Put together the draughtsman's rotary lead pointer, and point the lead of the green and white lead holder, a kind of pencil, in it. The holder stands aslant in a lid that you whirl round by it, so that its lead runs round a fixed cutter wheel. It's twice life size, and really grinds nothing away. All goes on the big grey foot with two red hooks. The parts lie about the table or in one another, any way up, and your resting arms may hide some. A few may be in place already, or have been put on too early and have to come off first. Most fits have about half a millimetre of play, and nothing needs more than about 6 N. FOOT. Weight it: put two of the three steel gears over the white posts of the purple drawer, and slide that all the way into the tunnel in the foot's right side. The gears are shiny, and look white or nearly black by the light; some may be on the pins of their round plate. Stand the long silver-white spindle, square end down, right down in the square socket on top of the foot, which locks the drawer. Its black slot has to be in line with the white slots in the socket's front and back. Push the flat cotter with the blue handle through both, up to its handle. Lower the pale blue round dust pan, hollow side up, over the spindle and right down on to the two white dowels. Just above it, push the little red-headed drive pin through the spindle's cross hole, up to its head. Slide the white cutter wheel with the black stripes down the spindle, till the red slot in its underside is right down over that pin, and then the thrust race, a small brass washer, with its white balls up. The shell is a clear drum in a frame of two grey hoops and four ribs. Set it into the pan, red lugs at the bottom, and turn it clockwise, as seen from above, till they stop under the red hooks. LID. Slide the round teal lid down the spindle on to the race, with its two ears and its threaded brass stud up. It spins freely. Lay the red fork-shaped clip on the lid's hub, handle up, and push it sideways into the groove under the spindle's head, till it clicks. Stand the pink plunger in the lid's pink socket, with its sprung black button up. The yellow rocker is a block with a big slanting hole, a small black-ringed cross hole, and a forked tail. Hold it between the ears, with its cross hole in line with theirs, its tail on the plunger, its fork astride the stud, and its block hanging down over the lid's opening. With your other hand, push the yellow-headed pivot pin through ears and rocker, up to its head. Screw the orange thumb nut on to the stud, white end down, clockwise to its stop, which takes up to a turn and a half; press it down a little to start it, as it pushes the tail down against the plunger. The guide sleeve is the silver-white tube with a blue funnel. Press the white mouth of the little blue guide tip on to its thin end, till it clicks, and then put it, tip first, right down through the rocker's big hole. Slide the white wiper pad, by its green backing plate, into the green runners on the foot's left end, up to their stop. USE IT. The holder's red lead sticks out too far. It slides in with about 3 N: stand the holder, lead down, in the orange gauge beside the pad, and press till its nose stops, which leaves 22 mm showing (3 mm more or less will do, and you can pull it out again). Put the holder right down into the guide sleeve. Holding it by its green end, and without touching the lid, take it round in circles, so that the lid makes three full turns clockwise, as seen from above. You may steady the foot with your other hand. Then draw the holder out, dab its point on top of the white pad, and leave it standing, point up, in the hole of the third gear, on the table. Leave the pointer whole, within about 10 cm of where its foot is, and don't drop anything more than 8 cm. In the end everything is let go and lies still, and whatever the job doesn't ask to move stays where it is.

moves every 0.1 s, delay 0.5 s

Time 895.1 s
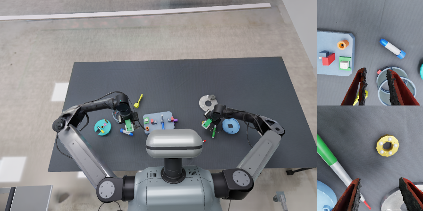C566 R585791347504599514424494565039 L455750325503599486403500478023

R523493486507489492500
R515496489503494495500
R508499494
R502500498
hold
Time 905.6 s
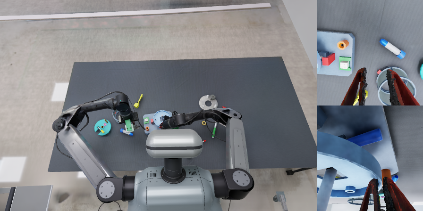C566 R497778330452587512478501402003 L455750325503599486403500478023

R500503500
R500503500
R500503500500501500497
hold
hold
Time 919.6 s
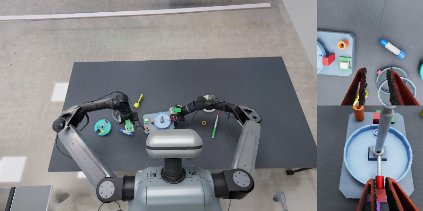C566 R514774345431571489483500599008 L455750325503599486403500478023

R499507498
R499506498
R499506498
R499505498
R498504498
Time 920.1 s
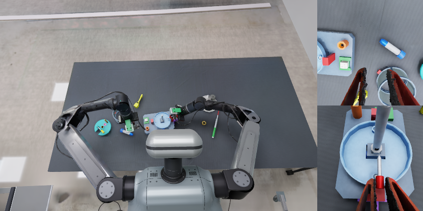C566 R514776346431571489484499599008 L455750325503599486403500478023

R498504498
R498504498
R498504498
R498504498
R498504498
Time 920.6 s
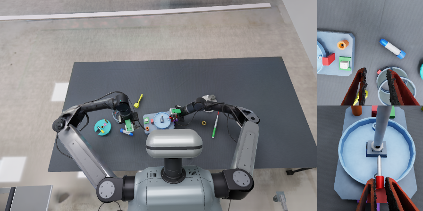C566 R513779346431571489484499599008 L455750325503599486403500478023

R498504498
R498504498
R498504498
R498504498499500500492
R498504498
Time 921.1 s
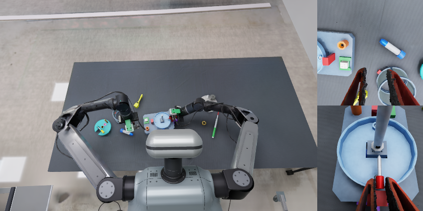C566 R513780346431571489484499599008 L455750325503599486403500478023

R498504498
R499503497
R500502497
R500502498
R500502498
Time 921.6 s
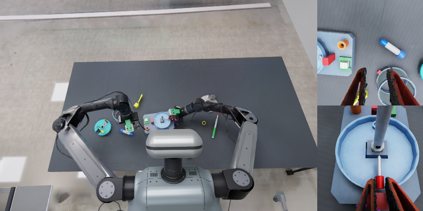C566 R512781346431571489484499599008 L455750325503599486403500478023

R500502498
R500502498
R500502498
R500502499
R501501499
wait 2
R500501499
R498500499
R498500500
R497500500
R497499500
R497498501
R496498501
R497497502500500499492
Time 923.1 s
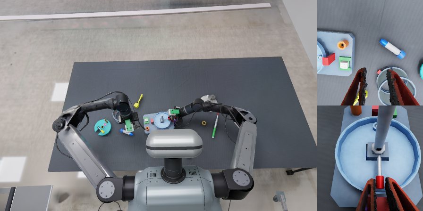C566 R511781345430571489484500599008 L455750325503599486403500478023

R497497502
R497496503
R498496503
R498497503
R498497503
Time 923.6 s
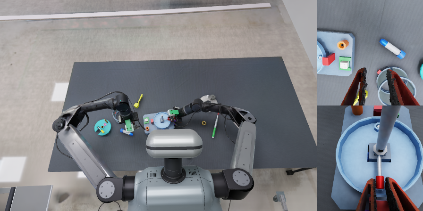C566 R510782345431571488483500599008 L455750325503599486403500478023

R498497503
R499497502
R500498501
hold
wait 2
R501500501
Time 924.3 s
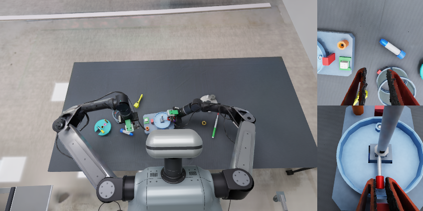C566 R510782345432572488483501599008 L455750325503599486403500478023

R501499502500501501492
R501499501
hold
R502501500
hold
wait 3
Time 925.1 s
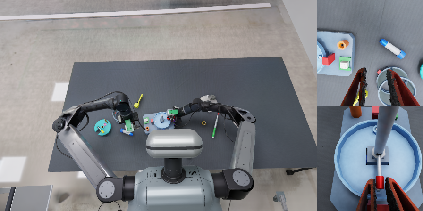C566 R509781345431571489484500599008 L455750325503599486403500478023

hold
hold
R500500499
R499500498
R499500498500499500492
R499500497
R499500497
R499500498
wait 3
R499501500
R498502500
R497502499
R497501499
R496501499
R496501499
R496501499
R496501499
R496501499
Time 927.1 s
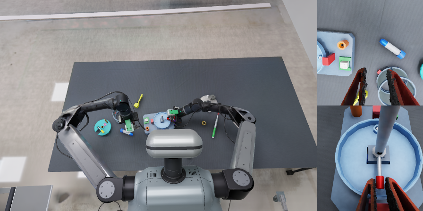C566 R510781345431571489484500599008 L455750325503599486403500478023

R495501499
R495500499
R495500498
R494501498
R494501498
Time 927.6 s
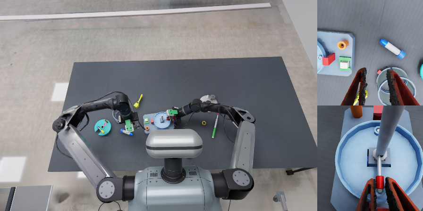C566 R509781345431571489484500599008 L455750325503599486403500478023

R494501498
R493501497
R495501498
R495501498
R495501498
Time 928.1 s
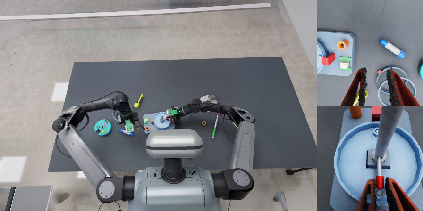C566 R508781345431571489484500599008 L455750325503599486403500478023

R495501498
R496501498
R495501498
R495501498
R495501498
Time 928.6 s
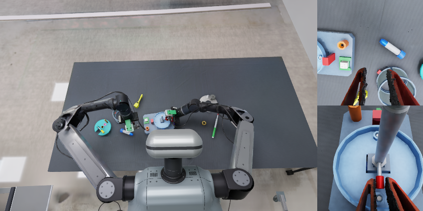C566 R507781345431571489484500599008 L455750325503599486403500478023

R495501498
R495501498
R495501498
R496501498
R496501498
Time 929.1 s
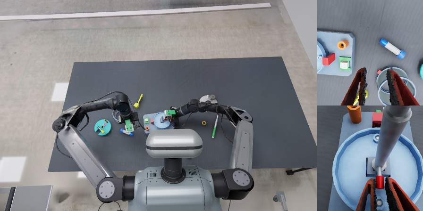C566 R505781344431571489484500599008 L455750325503599486403500478023

R495501498
R495501498
R495501498
R495501498
R495501498
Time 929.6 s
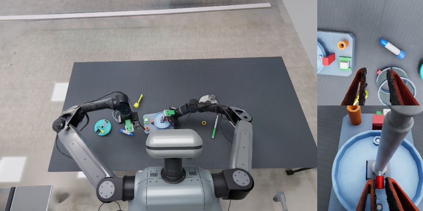C566 R504781344431571489484500599008 L455750325503599486403500478023

R496501498
R496501498
R497501498
R497501498
R496501498
